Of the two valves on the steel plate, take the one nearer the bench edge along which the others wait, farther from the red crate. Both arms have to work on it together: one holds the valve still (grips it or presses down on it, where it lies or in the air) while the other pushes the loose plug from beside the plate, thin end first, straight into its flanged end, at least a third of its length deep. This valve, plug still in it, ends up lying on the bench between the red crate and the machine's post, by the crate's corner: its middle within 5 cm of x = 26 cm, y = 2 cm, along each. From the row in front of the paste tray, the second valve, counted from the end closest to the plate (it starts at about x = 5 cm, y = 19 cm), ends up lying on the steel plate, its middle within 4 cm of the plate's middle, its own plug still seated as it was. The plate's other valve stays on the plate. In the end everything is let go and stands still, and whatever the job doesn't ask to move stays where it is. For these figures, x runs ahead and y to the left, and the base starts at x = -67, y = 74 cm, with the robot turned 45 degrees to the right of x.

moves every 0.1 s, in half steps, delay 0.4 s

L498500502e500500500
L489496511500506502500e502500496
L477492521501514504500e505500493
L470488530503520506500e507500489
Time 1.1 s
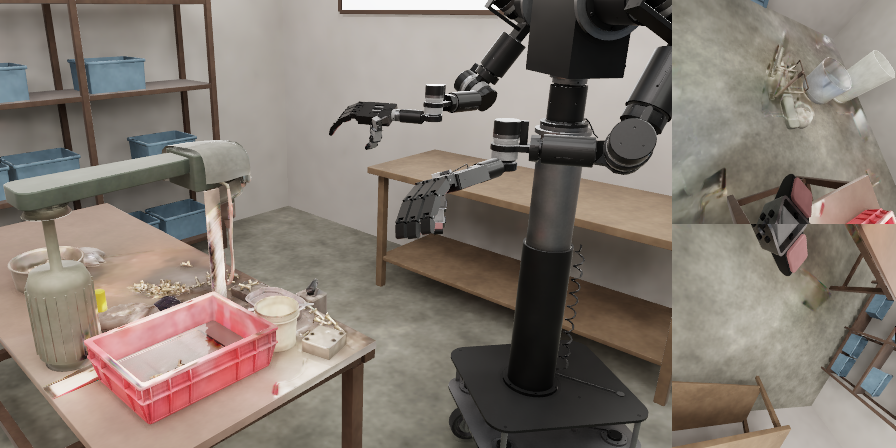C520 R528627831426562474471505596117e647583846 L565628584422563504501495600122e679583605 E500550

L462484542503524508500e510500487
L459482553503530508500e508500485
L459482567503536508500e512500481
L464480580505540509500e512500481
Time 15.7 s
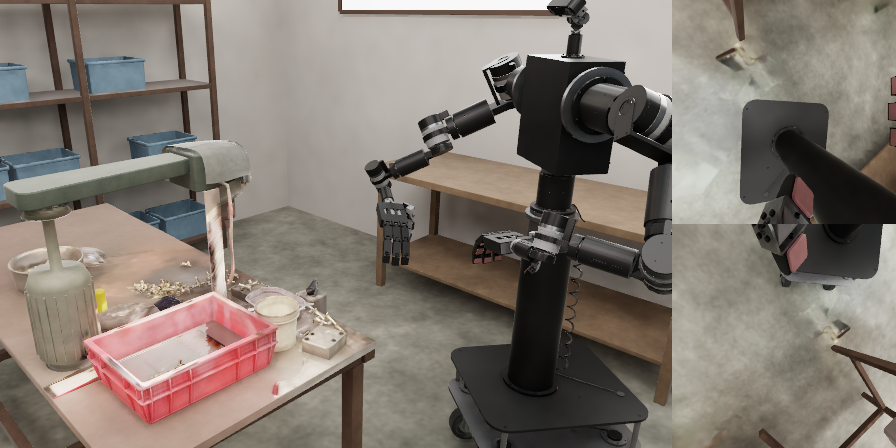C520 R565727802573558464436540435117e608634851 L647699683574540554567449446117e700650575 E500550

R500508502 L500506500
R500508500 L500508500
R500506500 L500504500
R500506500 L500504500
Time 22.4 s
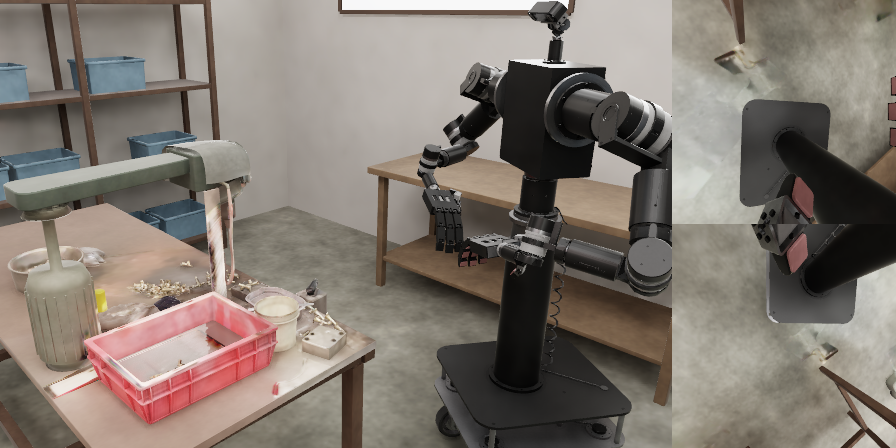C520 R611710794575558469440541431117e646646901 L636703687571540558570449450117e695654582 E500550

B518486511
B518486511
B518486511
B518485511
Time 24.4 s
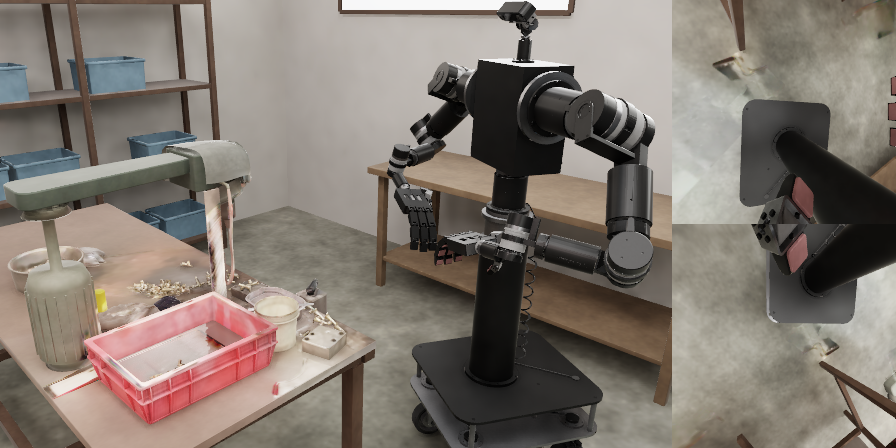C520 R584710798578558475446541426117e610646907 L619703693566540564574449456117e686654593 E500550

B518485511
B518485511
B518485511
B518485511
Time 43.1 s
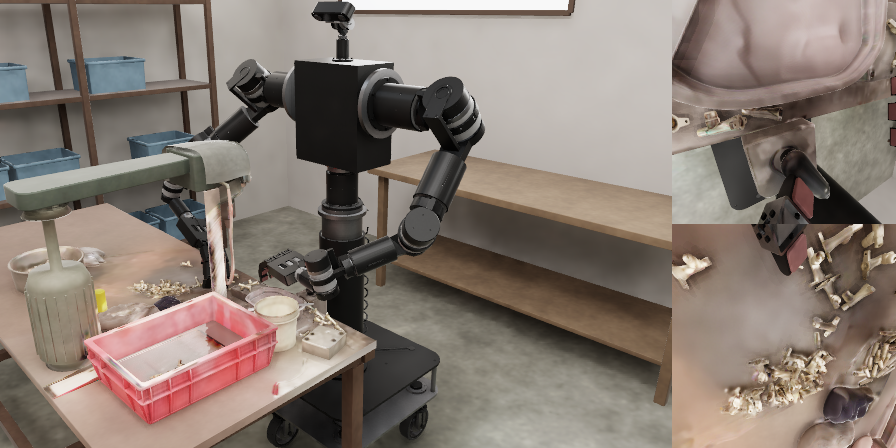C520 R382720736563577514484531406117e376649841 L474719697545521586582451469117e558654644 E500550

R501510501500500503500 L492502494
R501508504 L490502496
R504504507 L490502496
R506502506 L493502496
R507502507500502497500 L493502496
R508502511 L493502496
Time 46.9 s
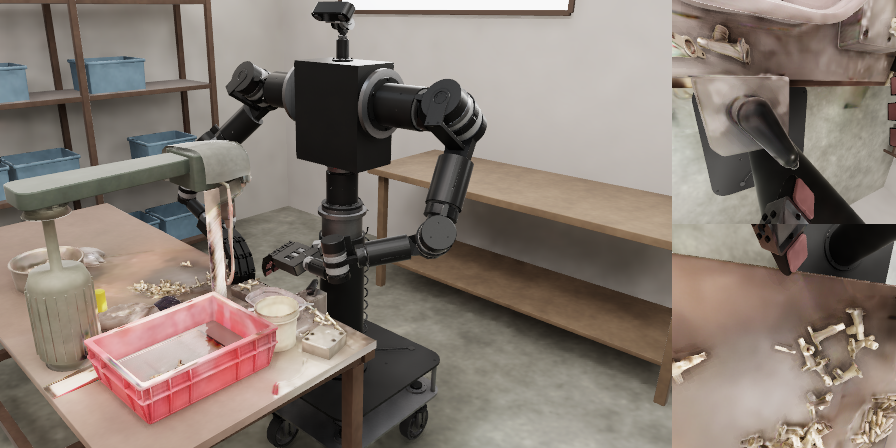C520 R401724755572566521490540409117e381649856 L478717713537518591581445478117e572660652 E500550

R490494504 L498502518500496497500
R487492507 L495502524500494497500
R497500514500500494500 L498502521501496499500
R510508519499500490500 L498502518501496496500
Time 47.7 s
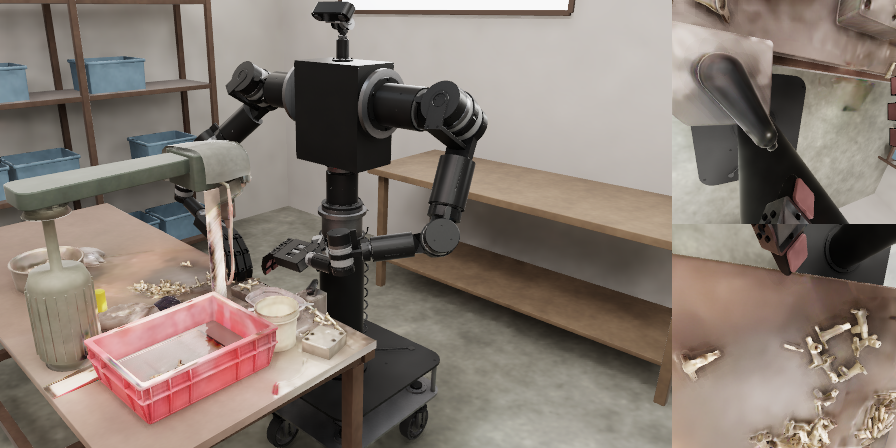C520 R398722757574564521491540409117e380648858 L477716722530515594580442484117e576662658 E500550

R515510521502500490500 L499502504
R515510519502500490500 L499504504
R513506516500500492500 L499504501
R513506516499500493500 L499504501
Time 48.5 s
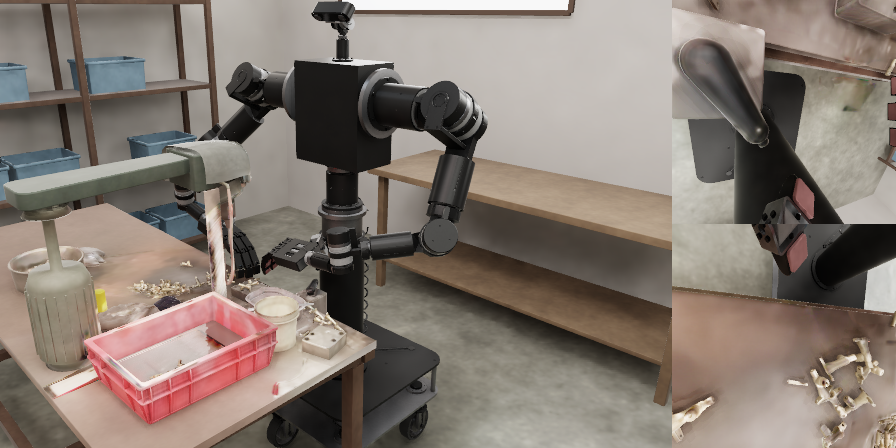C520 R404725765582554520496540408117e383649860 L476717724530515594579441484117e576663660 E500550

R518510519500500489500 L497504503
R513506516500500492500 L497504500
R513508516499500493500 L499504499
R515508516500500492500 L497506500
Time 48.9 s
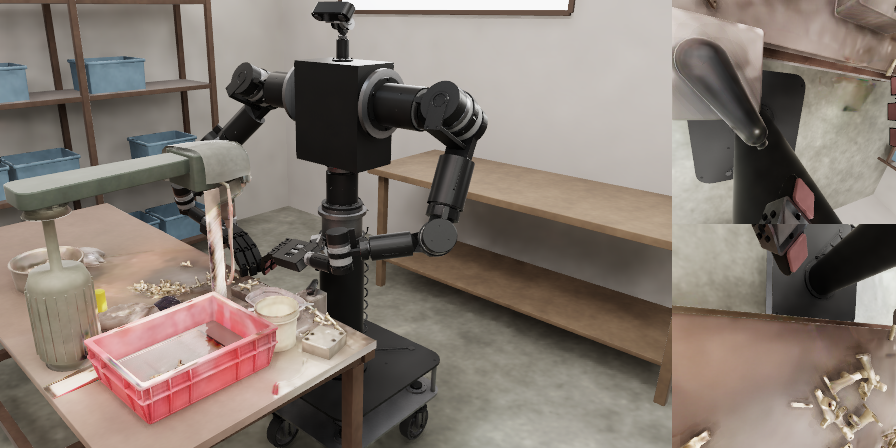C520 R408727769586547520500540408117e385650861 L476717725530515594579441484117e575663660 E500550

R515508516502500490500 L497506500
R513508513500498492500 L497504500
R511506511499498493500 L497506500
R510504510500500494500 L499506501
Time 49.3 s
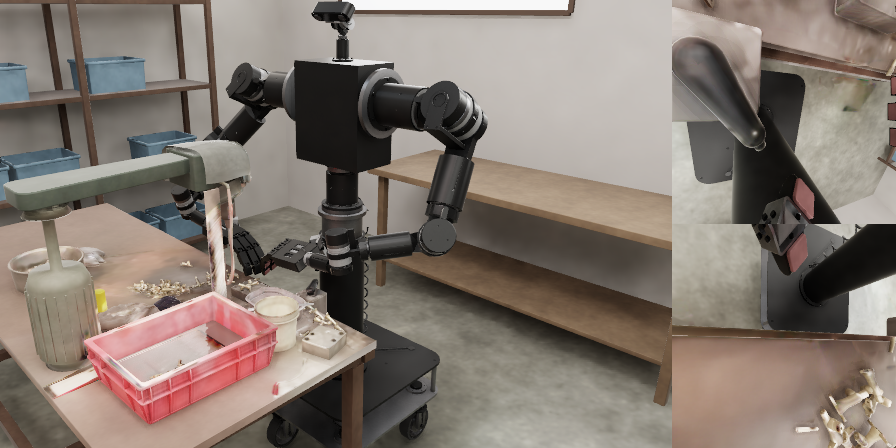C520 R411729773589541520503539408117e386651860 L475718725530515594579441484117e575663660 E500550

R510506510500500494500 L499504501
R510506510500500494500
R506504506
R504502504500500497500 L497506500
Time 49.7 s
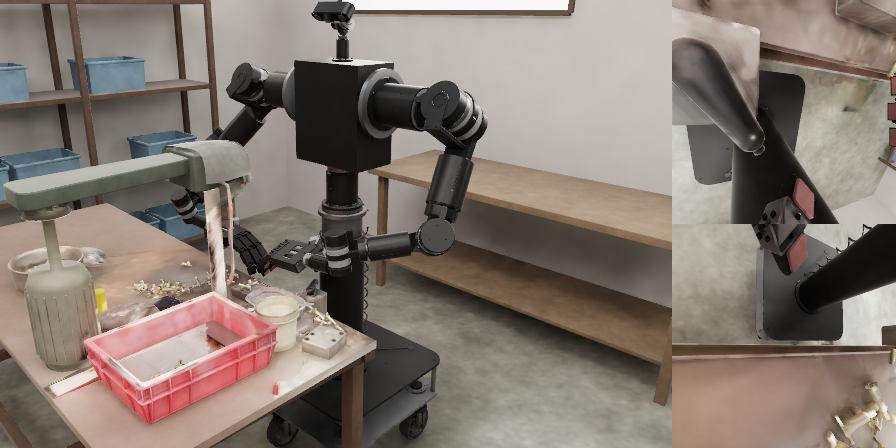C520 R414730776591536521506539408117e387652858 L475719725530515594579441484117e574663660 E500550

R508504506 L497506500
R508504506500500497500 L497504500
R506504506499498496500 L497506500
R504504504 L497504500
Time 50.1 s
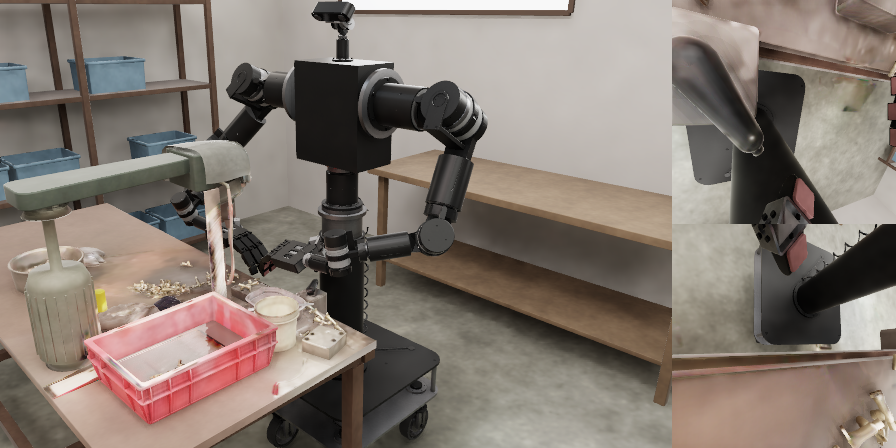C520 R415731777592533521507539408117e388652858 L475719725530515594579441484117e574663661 E500550

R504502501500500497500 L499504499
R504502504 L500504500
R504502504500500497500 L499504501
R503502503 L497504500
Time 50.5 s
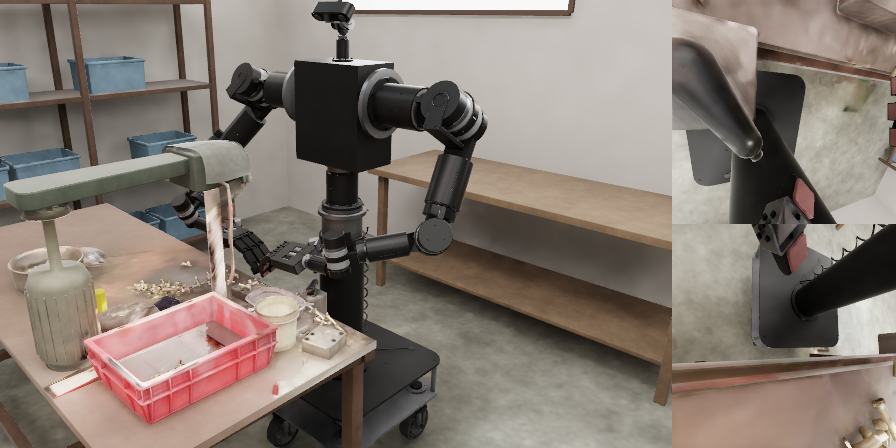C520 R417732779593531522509538408117e388653857 L474720725530515594579441484117e573663661 E500550

R503504500 L497504500
R501504499 L497504500
R501502499 L497506500
R503502497 L499506499
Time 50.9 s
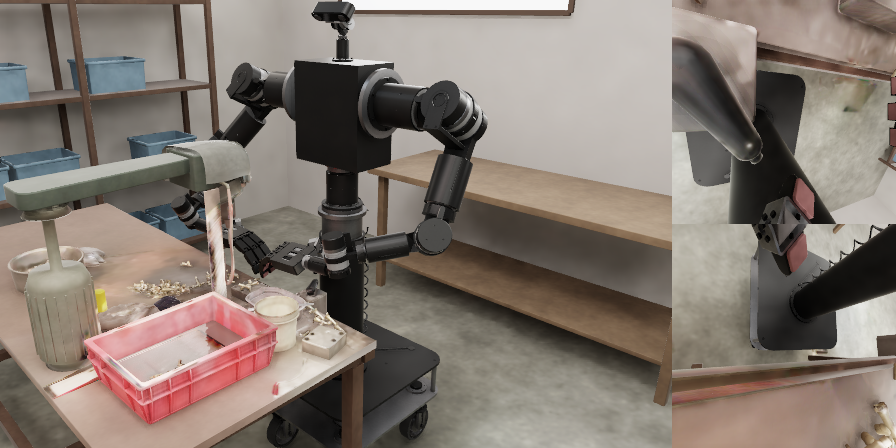C520 R418732780593529522510538408117e389653856 L474721725530515594579441484117e572662661 E500550

R501504499 L499504499
R501504499 L497504500
R501504499 L499504501
R501504499 L499504501
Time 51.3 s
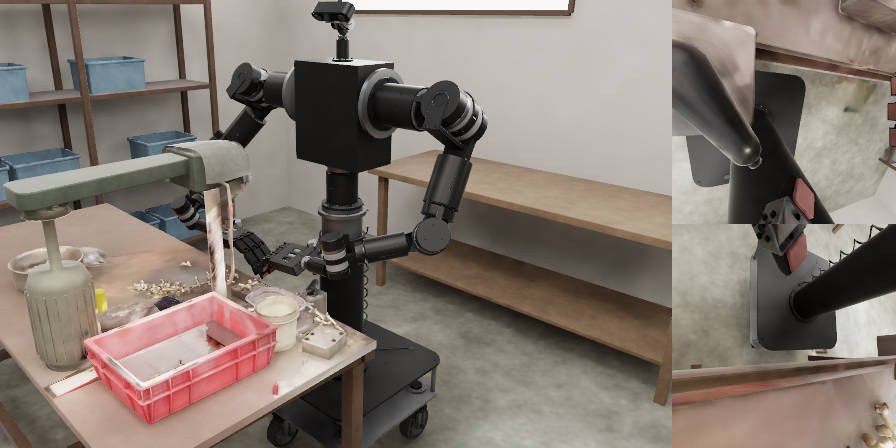C520 R418732780593529522510538408117e389654855 L473721725530515594579441484117e571662662 E500550

R500504497 L497504500
hold
hold
hold
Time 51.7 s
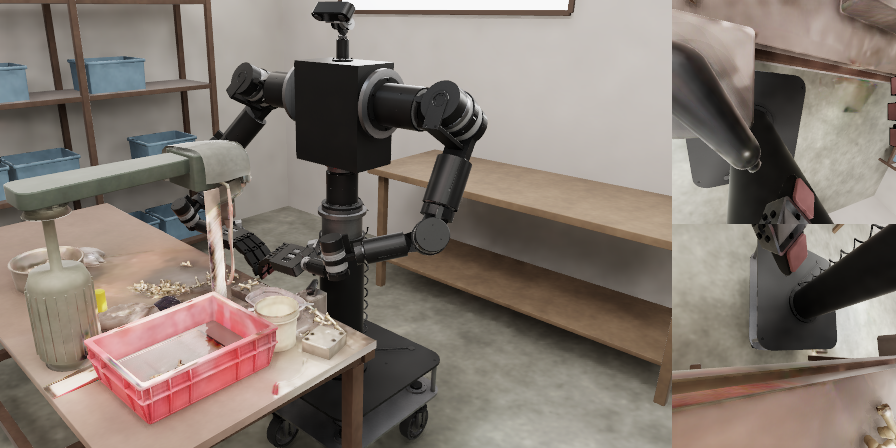C520 R418733779593529522510538408117e389654854 L473722725530515594579441484117e571662662 E500550

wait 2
R503506500 L500504500
R504510499 L499508501
R503510497 L497508503
R503510497 L497506503
R504506496 L497504503
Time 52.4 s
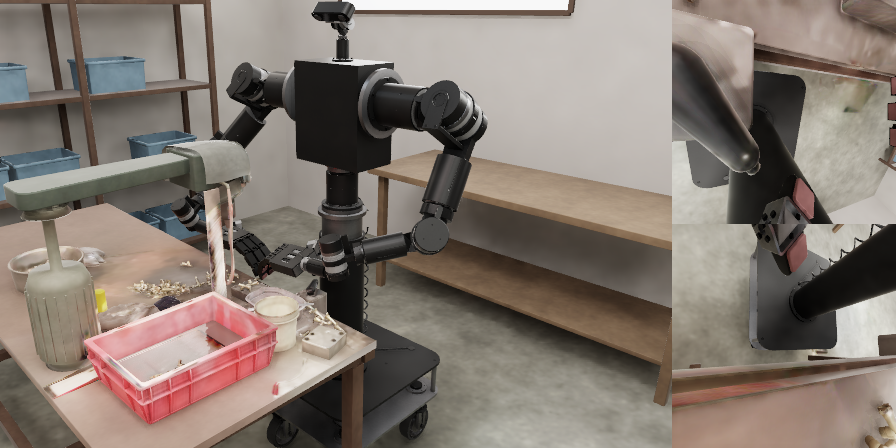C520 R418734779593529522510538408117e389654854 L473723725530515594579441484117e570662662 E500550

R504500496 L496502504
R506500497 L494500506
R506500494 L494500506
R506500494 L494502506
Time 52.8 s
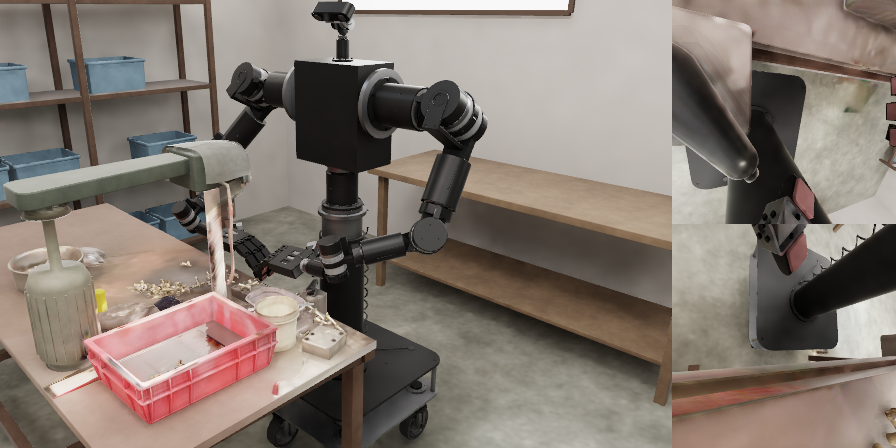C520 R419736778593529522510538408117e390655852 L472724726530515594579441484117e569662663 E500550

R506500494 L494502506
R504500496 L496500504
R503500497 L499500504
R503498497 L500498503
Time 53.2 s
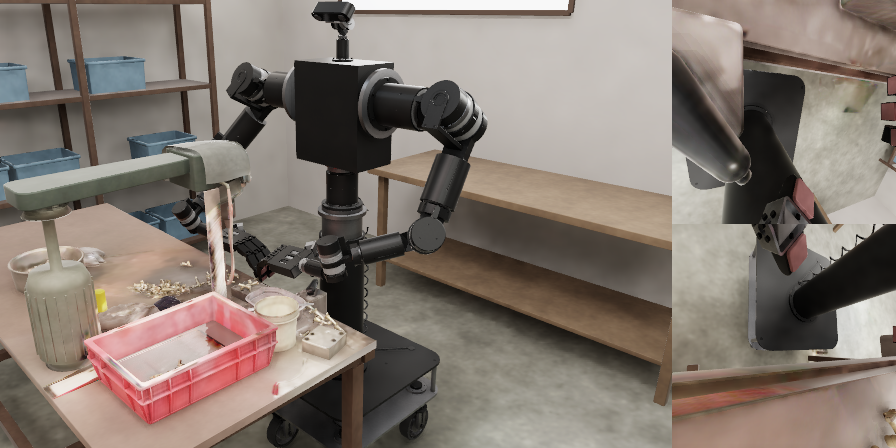C520 R420736777593529522510538408117e390655852 L471724726530515594579441484117e568662663 E500550

R503496497 L500496503
R503492500 L501492501
R503488500 L503488500
R501488499 L503488500
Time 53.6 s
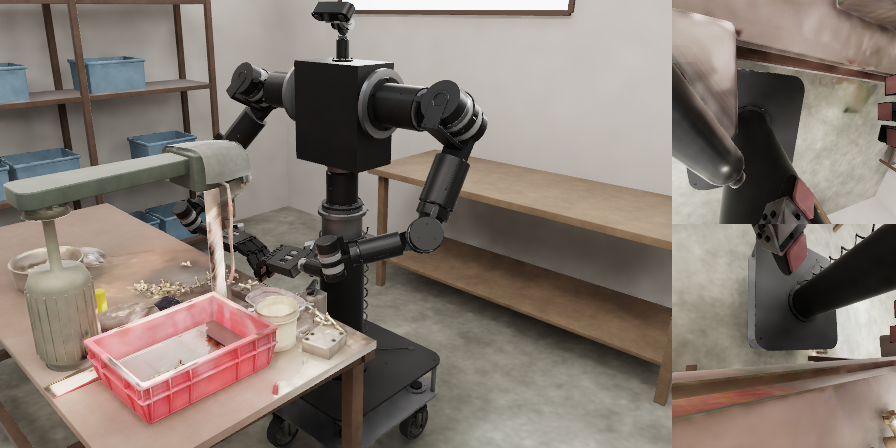C520 R421736777593529522510538408117e390655852 L471724727530515594579441484116e567662664 E500550

R503488497 L503488500
R507488496 L504488493
R509488492500502500500 L506488489
R513488487500504500500 L506490483500504500500
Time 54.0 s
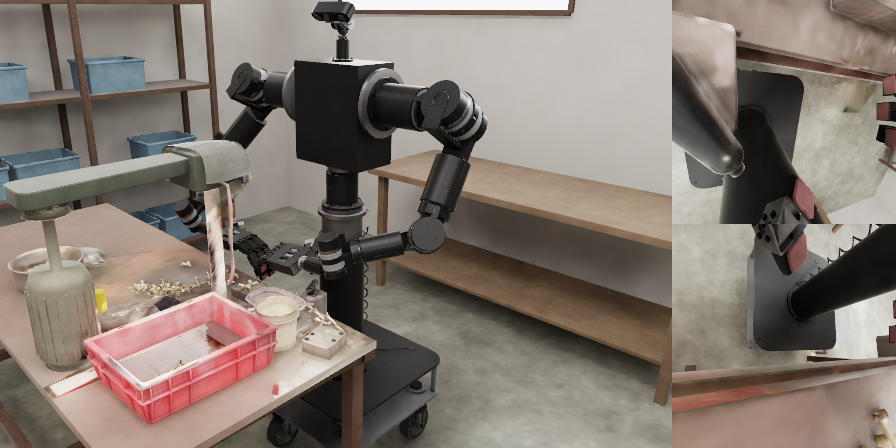C520 R421734776593529522510538408117e390655854 L471722727530515594579441484116e569662663 E500550

R514490486500504500500 L506490477
R513492487500504500500 L506492480500504500500
R513492487500504500500 L506494480
R516490485500506500500 L505492476500504500500
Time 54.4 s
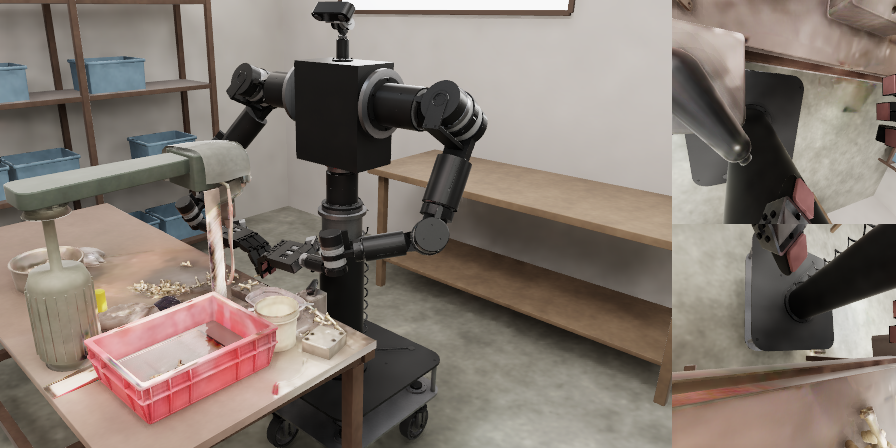C520 R423731775593529521509538408117e391654856 L472719725530515594579441484116e570662661 E500550

R517490483 L507492476500506500500
R511494489500502500500 L504494482
R511496489500504500500 L503496480500504500500
R516494485499506499500 L506494477
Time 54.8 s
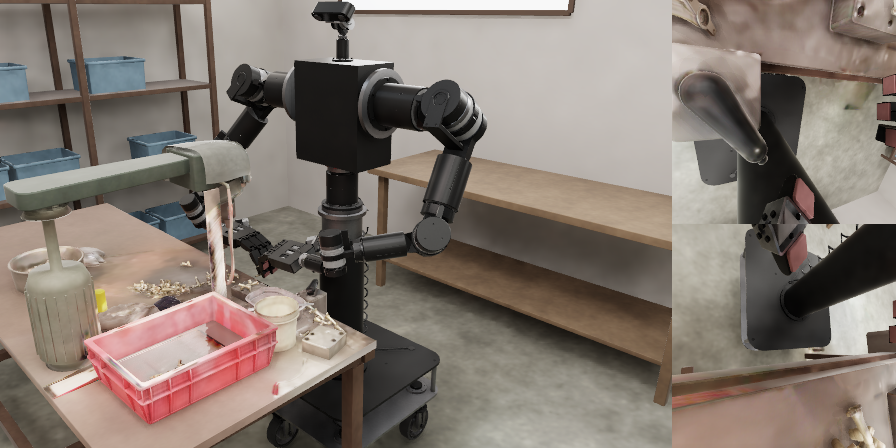C520 R426729772594529518506538408117e393654859 L473717721533515593578441481116e570661657 E500550

R516492482499506499500 L506494475500504500500
R513494485 L505496479
R513494487500504500500 L502496479500504500500
R514494483 L505496476500506500500
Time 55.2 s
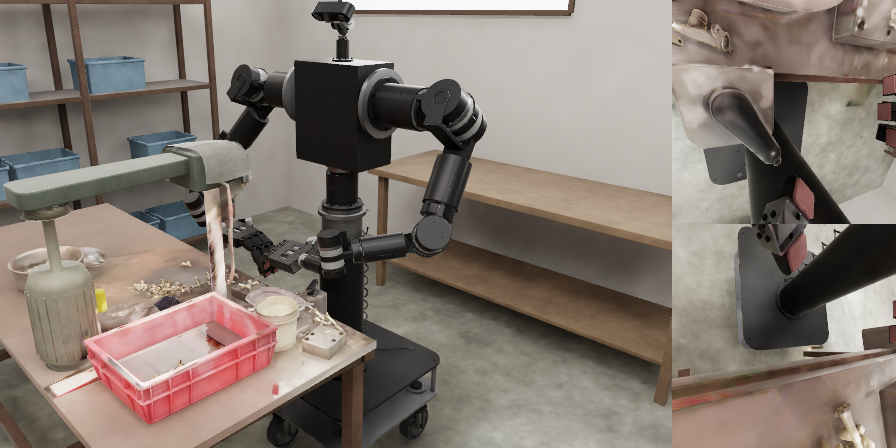C520 R429727769595529515503538408117e395655861 L475715716537514592578441478116e569660653 E500550

R514496483500504500500 L503496477
R510496487 L503496483500502500500
R510496490500502500500 L502498484500504500500
R510498487500504500500 L500500483
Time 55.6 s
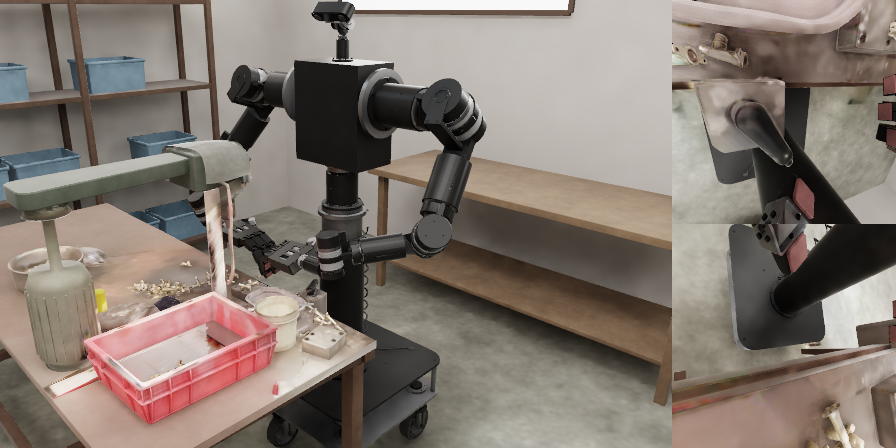C520 R431726766595528512500538408117e397655862 L476714712539514591577441476117e568659650 E500550

R509498489 L502498484501504501500
R509498489500502500500 L502498484
R506500489 L499500487
R504500490500502500500 L500502489500502500500
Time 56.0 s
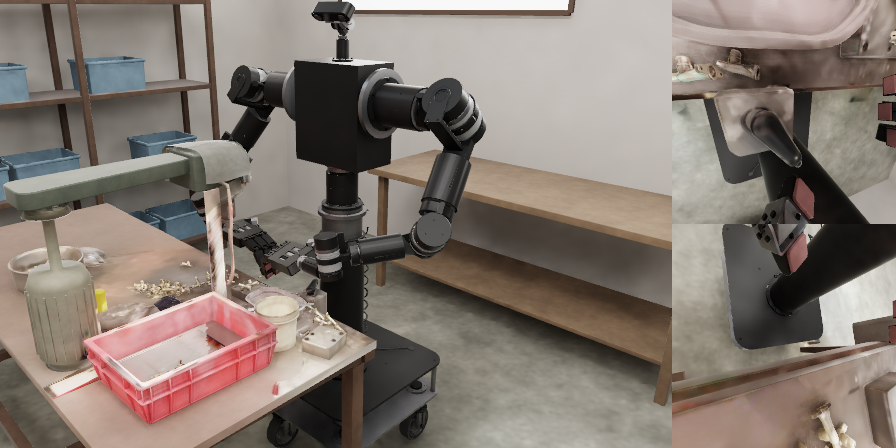C520 R434725762595529509497538408117e399655862 L476713707542514590576441474116e567658647 E500550

R504500493 L500502489
R504502493499502499500 L499500490
R504502493 L499500493500502500500
R503500494 L499502496
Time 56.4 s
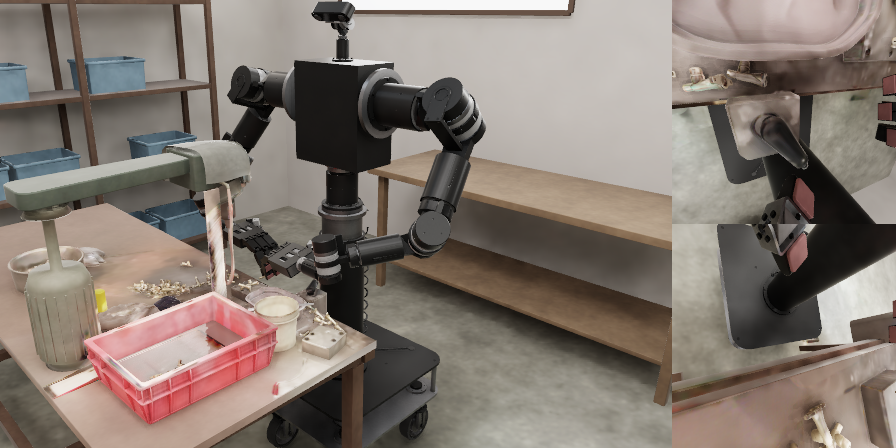C520 R435725760596529507496538408117e400656862 L477713704544514589576441472116e566657646 E500550

R501500496 L499502496
R503500494500502500500 L500502494
R503500494 L499502493
R501500496 L500500494
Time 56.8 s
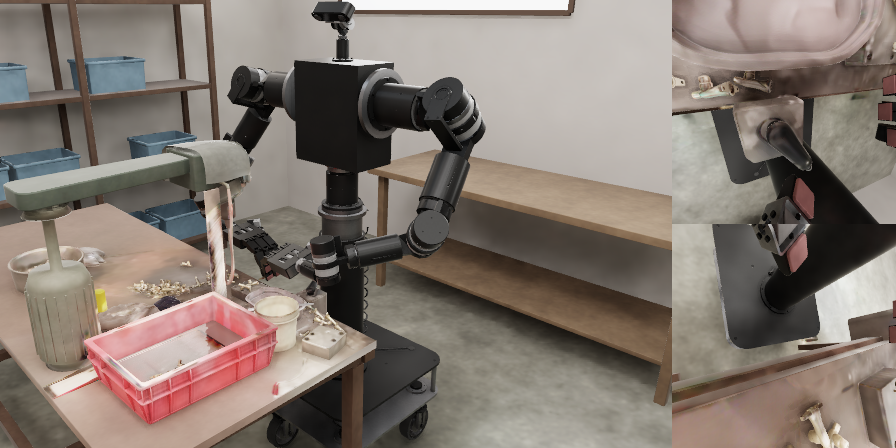C520 R436725759596528506495538408117e401656861 L477713702545514588575441471116e564656644 E500550

R501502496 L499500496500502500500
R501502496 L499502496
R501500496 L499502496
R501500496500502500500 L499502496
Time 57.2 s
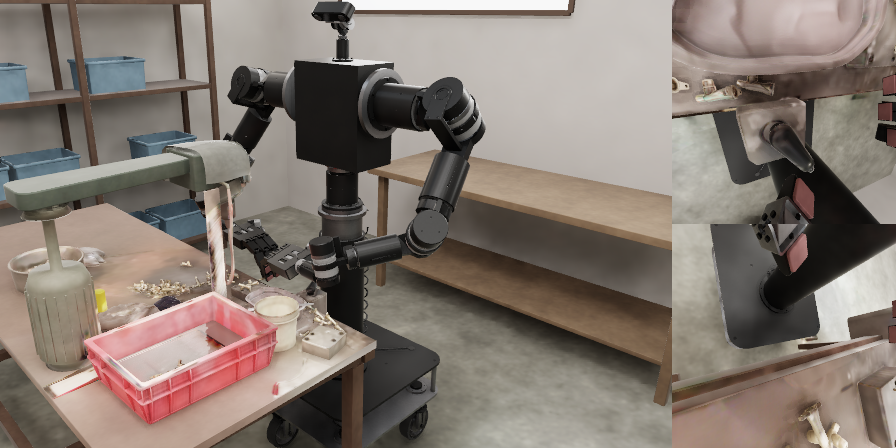C520 R436725758596528505494538408117e401657861 L477713701545514588575441471116e564656644 E500550

R501500496 L499502496
hold
R503500497 L500500497
R501502496 L499500496500502500500
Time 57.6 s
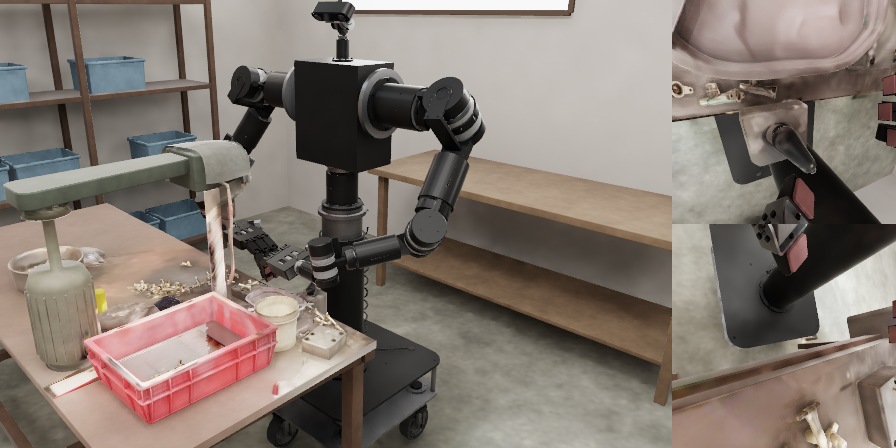C520 R437726757596528505493538408117e401657860 L477713700546514588575441470116e563655644 E500550

R501502496 L499502496
R501500496 L499502496
R501500496500502500500
hold
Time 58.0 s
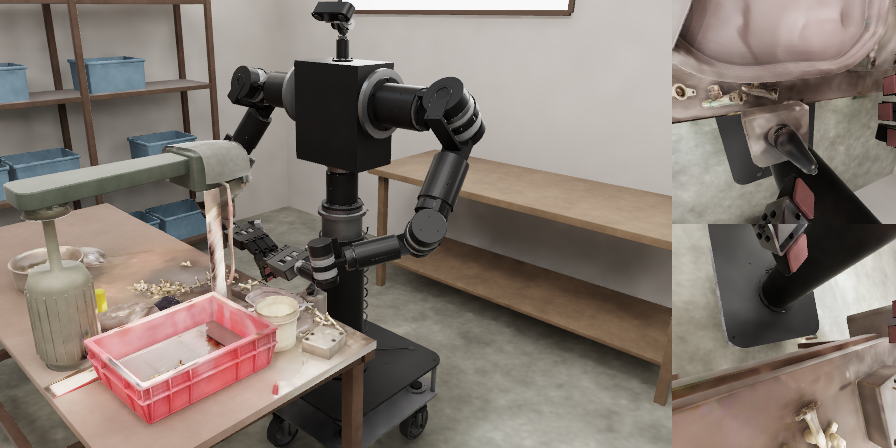C520 R437726756596528504493538408117e402657860 L477714699546514588575441470116e562655643 E500550

hold
hold
hold
R501498499 L499498499
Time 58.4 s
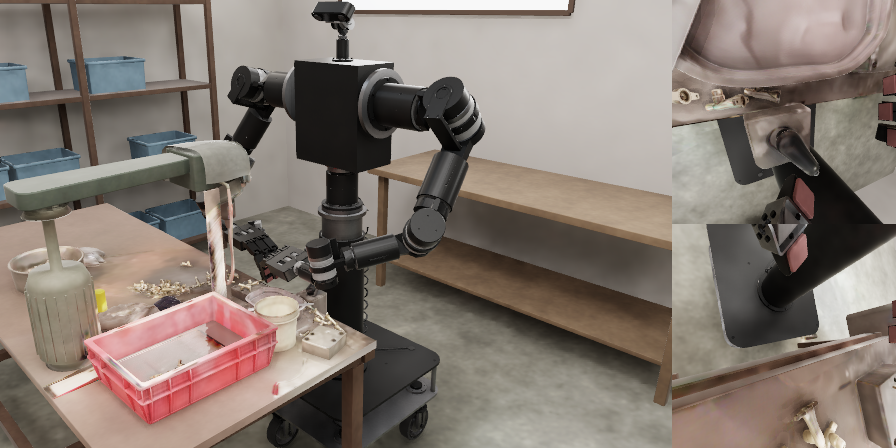C520 R437726756596528504492538408117e402657860 L476714698547514587575441470116e561655643 E500550

R501496499503500497500 L499496499503502497500
R500492500506500492500 L499494499506500492500
R500488500506500492500 L494490497507500490500
R499488499506500492500 L494492497507500493500
R499490499507500490500 L494492497506500492500
R499492499504500493500 L494494497504500493500
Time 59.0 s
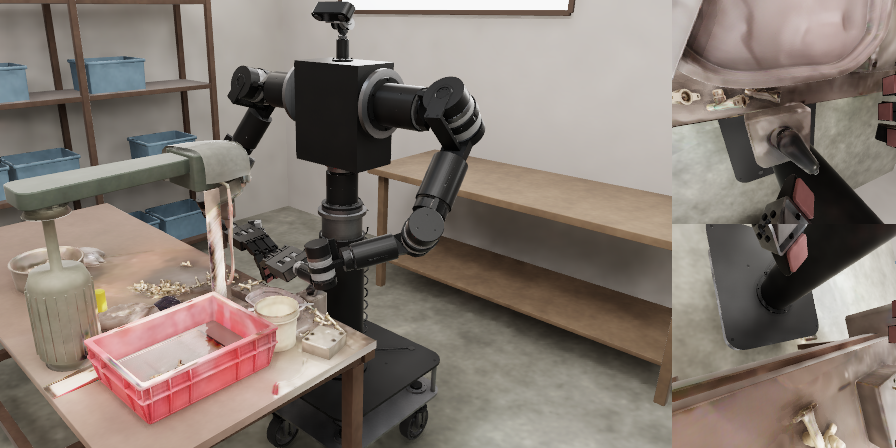C520 R437725755596526504493540409117e402657859 L476713698547512587573440469116e560654643 E500550

R499494499501500496500 L494496497504500496500
R497498497 L497498497
R497500497 L496500499
hold
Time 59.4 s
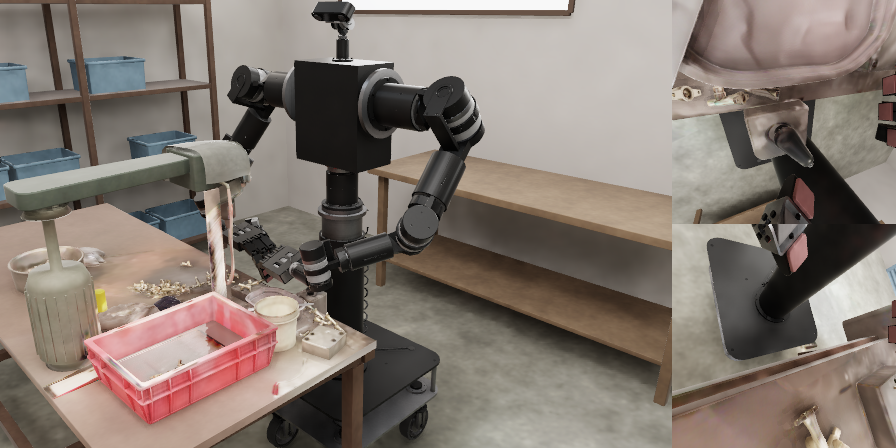C520 R437723755598519505496545411117e400657859 L475711697548504588569436465116e556653642 E500550

R497500497 L497500500
R496500496 L496500499
R497500497 L496500499
R497500497 L496500499
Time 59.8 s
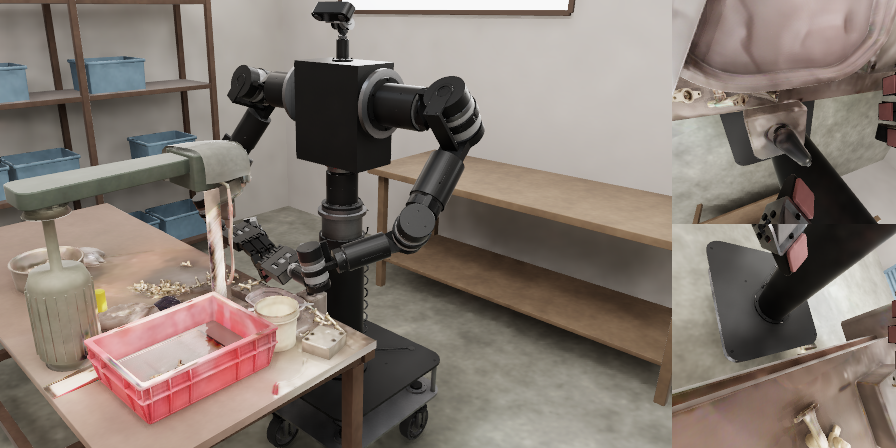C520 R437722755598518505497546411117e400657858 L475711697548502588568436464116e554652642 E500550

L496502499
R497500497 L496502499
hold
hold
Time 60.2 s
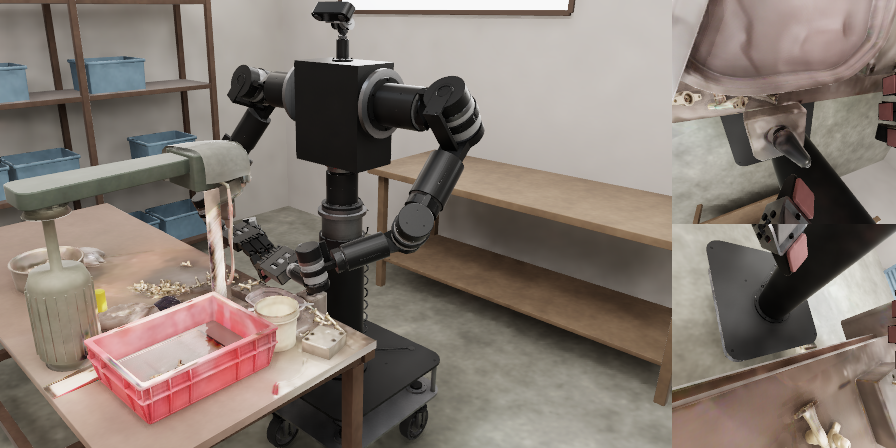C520 R436722755598518505497546411117e399657857 L474711696548502588568436465116e553652642 E500550

hold
hold
R499500501 L501500499
R499500504 L503500497
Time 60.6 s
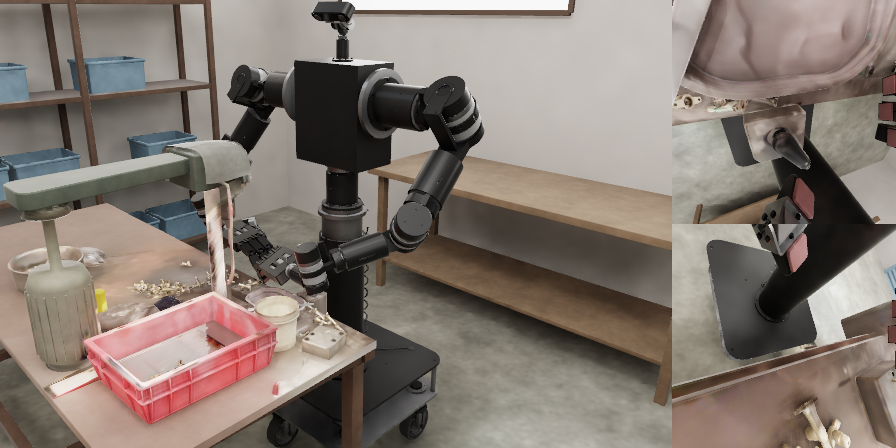C520 R435722754598518505497546411117e399657857 L473711696548502588568436464116e552651642 E500550

R497500506 L504500496
R494500506 L506500494
R494500506 L504502493
R496500507 L503502494
R496500507 L504502496
R494500506 L506502494
R483498503503496500500 L506500497
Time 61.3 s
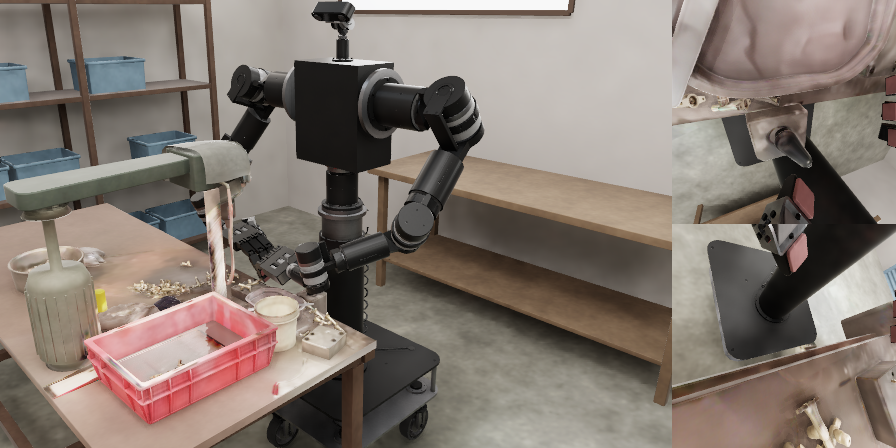C520 R435722755598518505497545411117e399657858 L474710695548502588568436464117e553651642 E500550

R475496500503490500500 L507500502
R472494494500490500500 L507500501
R479496496500494500500 L506502500
R480498494501492501500 L504502501
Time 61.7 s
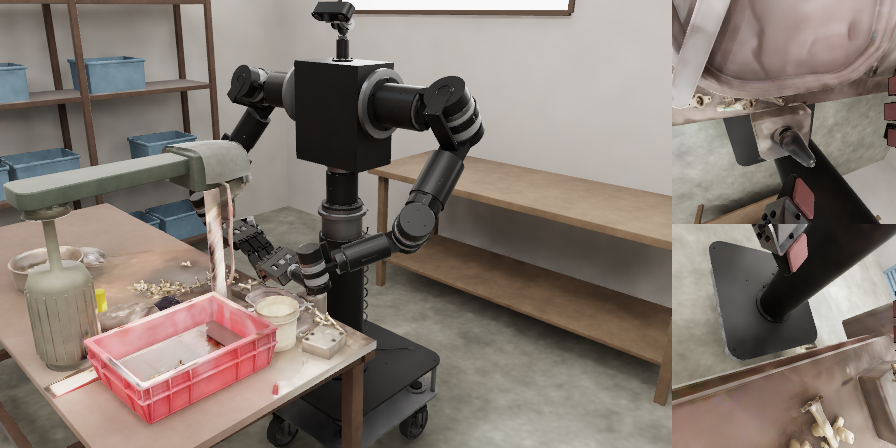C520 R434722757598517506498546411117e398656858 L475710694548502588568436464117e554651641 E500550

R476496493503488500500 L504500504
R473494490501488499500 L504500504
R472494488501488499500 L506502503
R473494490501488499500 L504502501
